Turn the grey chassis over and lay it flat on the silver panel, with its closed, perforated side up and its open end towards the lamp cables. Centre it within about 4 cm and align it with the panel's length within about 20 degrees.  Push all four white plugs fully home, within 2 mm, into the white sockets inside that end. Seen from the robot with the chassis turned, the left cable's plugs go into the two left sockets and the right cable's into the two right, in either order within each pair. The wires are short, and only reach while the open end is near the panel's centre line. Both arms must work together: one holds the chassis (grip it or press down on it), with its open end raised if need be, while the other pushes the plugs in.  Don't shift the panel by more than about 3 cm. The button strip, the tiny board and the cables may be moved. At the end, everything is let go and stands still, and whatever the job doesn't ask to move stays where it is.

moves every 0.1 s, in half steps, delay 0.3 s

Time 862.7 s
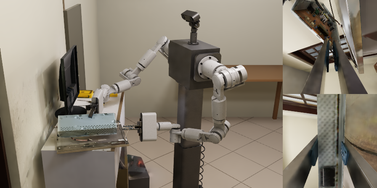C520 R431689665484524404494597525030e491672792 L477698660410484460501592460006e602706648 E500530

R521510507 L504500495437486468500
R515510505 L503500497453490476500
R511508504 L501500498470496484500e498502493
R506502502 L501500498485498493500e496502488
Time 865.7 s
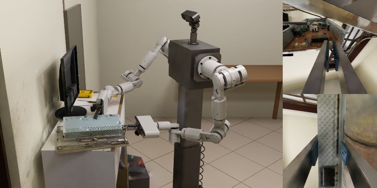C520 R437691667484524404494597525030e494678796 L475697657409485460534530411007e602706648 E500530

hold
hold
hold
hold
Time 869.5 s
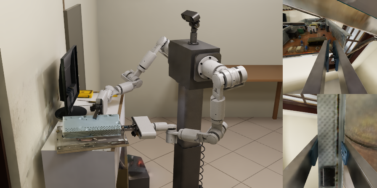C520 R437691667483524404494597525030e494678796 L471697655409485461533530411006e598706646 E500530

L500500500500500500514
hold
L500500500500500500496
L501500498500500500493
hold
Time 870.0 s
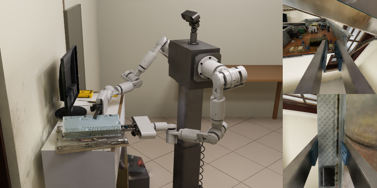C520 R437691667483524404494597525030e494678796 L471697656409485462533530410016e598706646 E500530

hold
hold
hold
L499502502
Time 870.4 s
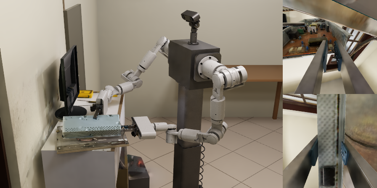C520 R437691667483524404494597525030e494678796 L471698655409485461533529410012e598706646 E500530

L501504503
L503504503
L501504503
L501504503
L501506503
L501506503
L501504503
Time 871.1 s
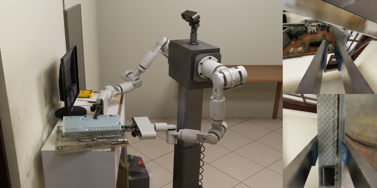C520 R437691667484524404493597525030e494678796 L471698655409485461533529410012e598706646 E500530

hold
hold
hold
hold
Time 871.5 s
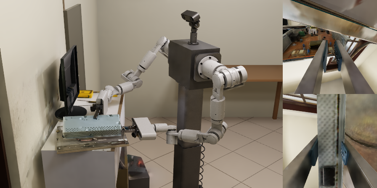C520 R437691667484524404494597525030e494678796 L471700656409485461533529410012e598706646 E500530

L510504501
L522508505
L520508517525518496500
L515506526548536489500
R497500501 L511506529558542484500
R495500503 L506502532564544479500e557498462
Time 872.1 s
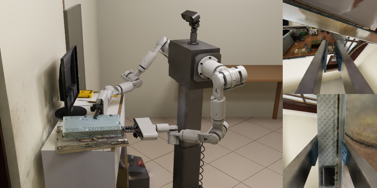C520 R437691667484524404494597525030e494678796 L474700657408487463531533411012e601706645 E500530

R491500508502498501490 L502500532563544481500e534496454
R488500511 L499498534565542484500
R487500513502498501490 L496502539563546481500
R488502511504496501490 L492502542561548480500
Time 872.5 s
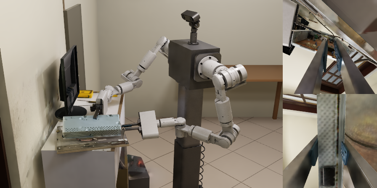C520 R437691667484524404494597525030e493677796 L475701664401510494511567427012e612706634 E500530

R489502509 L490498535561540476500
R492500506 L490494528563532470500
L491492520568518474500
L493494515573506478500
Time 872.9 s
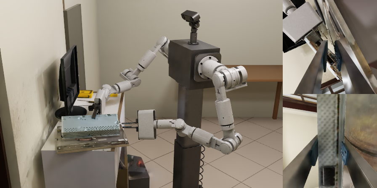C520 R434692669486526404493596527030e491676797 L474701672407518534505594465012e607702612 E500530

L494494511575506483500
L496496507578508488500
L497496503578508488500
L497494503576510487500
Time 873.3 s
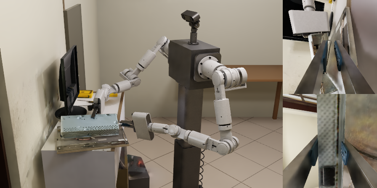C520 R433692670486526405493596527030e491675797 L473699677416510554521596516012e601698603 E500530

L496492501574514480500
L493494496571516471500
L492498493566502465500e509514535
L492500493564488460500e545530574
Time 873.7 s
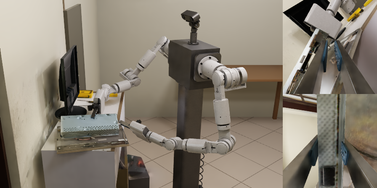C520 R433692670486526405493596527030e491675797 L472699678420485558534568565012e602700609 E500530

L493502496562474466505
L495502496563464470505
L495508496558452477500
L491508495550442483500
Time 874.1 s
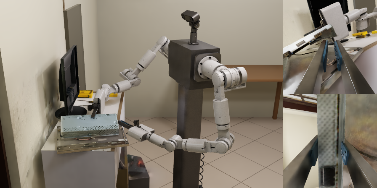C520 R433692670486526405493596527030e491675797 L470698677414479546543517589014e604702621 E500530

L494516500515444473500
L494504500497466478500
L487500506489458465500e473494523
L477506513477454442506
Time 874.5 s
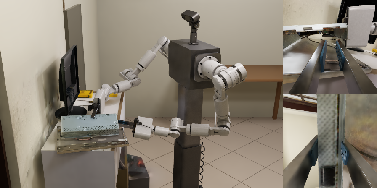C520 R433692670486526405493596527030e491675797 L468699676402483505508478597017e615702665 E500530

L468526519472450415506e348506475
L473556537479468417505e355506460
L482584553486490428500e383506452
R504502499 L494564549491504457500e431502466
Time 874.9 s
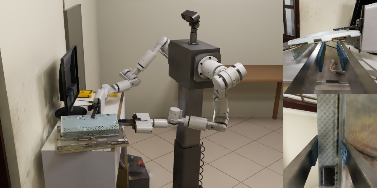C520 R433691670486526404494596527030e491675797 L466695670403491480481484597022e611700670 E500530

L499514515499502491500
hold
hold
hold
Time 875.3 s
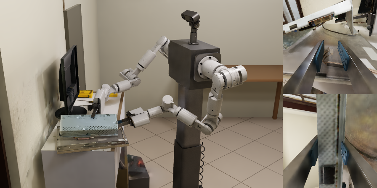C520 R433692670486526405492596527030e491675797 L462703676407521470469499595026e594702665 E500530

L499500496
L500500494
L501502492e482506466
L499502489e478508457
L498502487
L499504489
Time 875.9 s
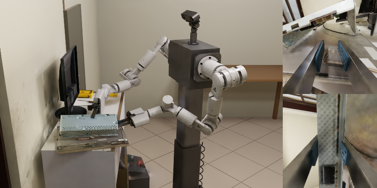C520 R433692670486526405492596527030e491675797 L462703675407521470469500595026e593702664 E500530

L501508492
L501512496e490502478
L501510498e489502477
L499506497
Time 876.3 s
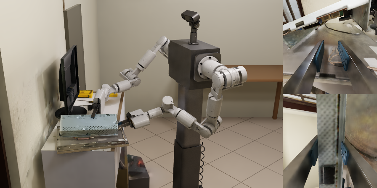C520 R433692670486526405492596527030e491675797 L462704672407521470469500595026e591703658 E500530

L499502502
L500500506
L499500510
L500502513
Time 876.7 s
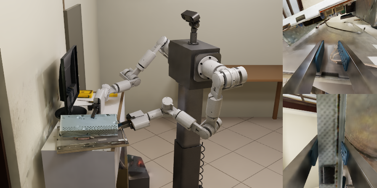C520 R433692670486526405492596527030e491675797 L462705672407521470469500595026e589703655 E500530

L500500513
L500500513
L500502506e491500495
L501500504e492500493
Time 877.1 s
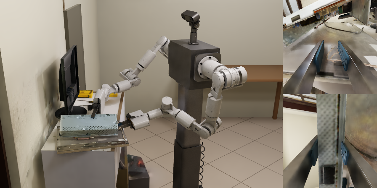C520 R433692670486526405492596527030e491675797 L462705673407520470469500595026e589703656 E500530

L500500506
L499496504
L500492500
L499490497500510500495
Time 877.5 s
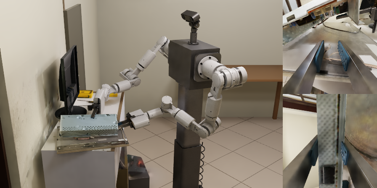C520 R433692670486526405492596527030e491675797 L462705675407521470469500595026e588702656 E500530

L497490497500520500495
L497494495500516500493
L496500494500510500493
L497502495500508500493
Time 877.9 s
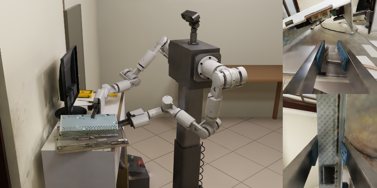C520 R433692670486526405492596527030e491675797 L462704676405521475474500597022e588703654 E500530

L497500495500508500495
L496500494500508500500
L497500497e506502489
L498502499e509502503
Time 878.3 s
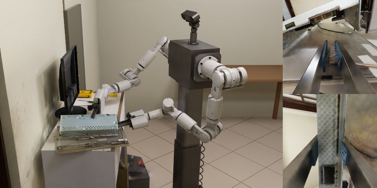C520 R433692670486526405492596527030e491675797 L462704675404521482482500598014e588704646 E500530

L497504497
L497506497
L498504499
hold
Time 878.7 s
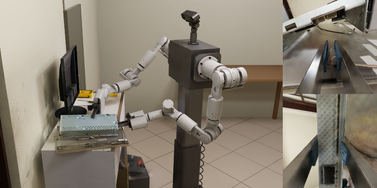C520 R433692670486526405492596527030e491675797 L461704674403521485485500599011e589704643 E500530

hold
hold
hold
hold
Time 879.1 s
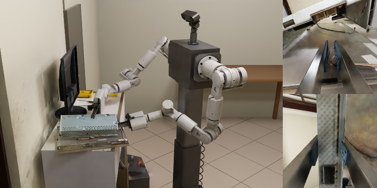C520 R433692670486526405492596527030e491675797 L460705674403521486485500599011e589704643 E500530

L498500499
L498502499
L500504500
L500506500
L500506500
L500506500
L498506499
hold
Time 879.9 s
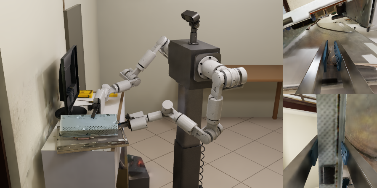C520 R433692670486526405492596527030e491675797 L460705674403521486485500599011e589704643 E500530

hold
hold
hold
L500500500500502500495
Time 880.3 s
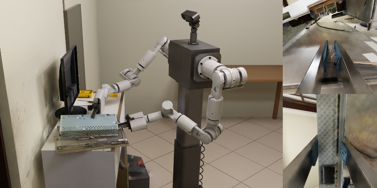C520 R433692670486526405492596527030e491675797 L460706674403521486485500599011e589704643 E500530

L500500500500502500495
L500500500500500500495
L500500500500500500495
L500500500500500500495
L500500500500500500507
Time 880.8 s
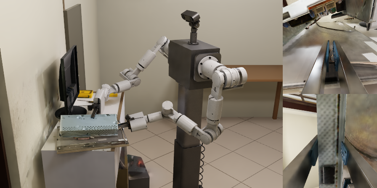C520 R433692670486526405492596527030e491675797 L460706674403521486486500599006e589704643 E500530

hold
L500498500
L500494500
L502490501
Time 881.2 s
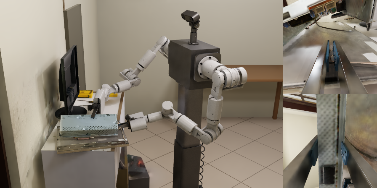C520 R433692670486526405492596527030e491675797 L460706674403521486486500599007e589704643 E500530

L504486501
L504488501
L502492501
hold
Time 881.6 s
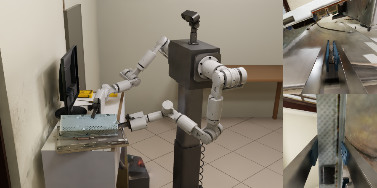C520 R433692670486526405492596527030e491675797 L460705673403521486485500599007e589704643 E500530

hold
hold
hold
L508496503513496504500
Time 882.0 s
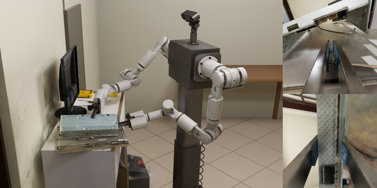C520 R433692670486526405492596527030e491675797 L461704673403521486485500599006e589704643 E500530

L514494503527494509500
L524494504547490518500
L530492506566486524500
L530494506570488525500
L525496502567492526500
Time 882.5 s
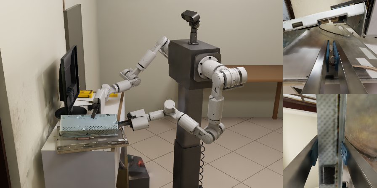C520 R433692670486526405492596527030e491675797 L463702674403518486483483597006e593705646 E500530

L520498503566496528500
L516498501566498528500
L514500503566500528500e513502487
L512498502566502528500e500504475
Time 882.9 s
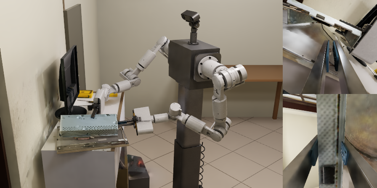C520 R433692670486526405492596527030e491675797 L468700675401506484485432571006e606705653 E500530

L510496501568506525500
L508498501568508523500
L508498503570508519500
L507496504569512515500
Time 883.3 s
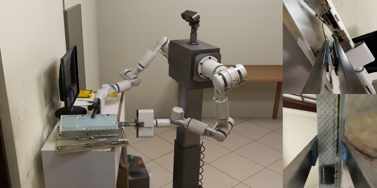C520 R433692670486526405492596527030e491675797 L471700675401493484503403524006e609706653 E500530

L505494504570514513500
L503494503572512511500e510500501
L504494506572512511500e512500508
L504494508572514511500
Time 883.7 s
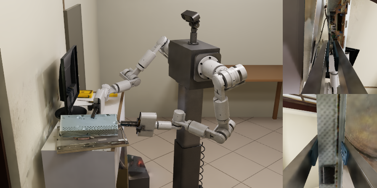C520 R433692670486526405492596527030e491675797 L473700676402488487516406469006e609706649 E500530

R501500504 L503494505572514511500
R502500507500504500490 L502492507572512511500
R504502512500508500490 L500492506569512515500e499500508
R507506517497508501490 L500492506570512517500e497500509
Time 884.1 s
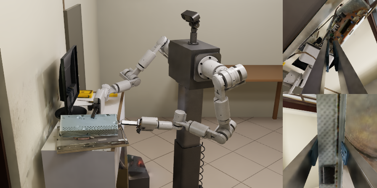C520 R433692670486526404492596527030e491676798 L474698677402486489517441421006e610706648 E500530

R506506519497508501490 L499492508570514519500
R507506517498508499490 L499492508568516523500
R504504514499506502490 L499492504549512516500e487500506
R503506509499504502490 L499494502530508512500e501498517
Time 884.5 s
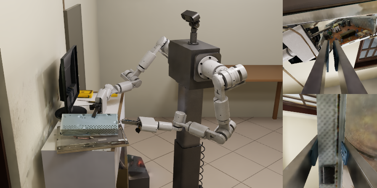C520 R435692673481525405494596526030e493679802 L474697679402481490511495401006e608706647 E500530

R501502504 L501498503517504506500
hold
hold
hold
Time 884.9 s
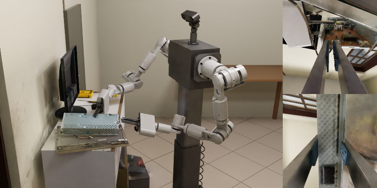C520 R436693675477524406494596526030e495682806 L474696680404473490502529404006e605706647 E500530

hold
hold
L499500497
L497502495
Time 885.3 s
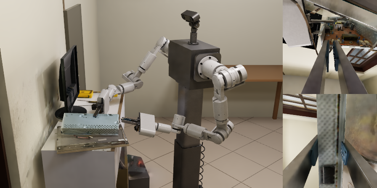C520 R436693675477524406494596526030e495683806 L474695680404473490501530405006e605706647 E500530

L496500494
L494500494
L494500494e506500508
L497500497e507500511
L497502497499502502500
L495500496
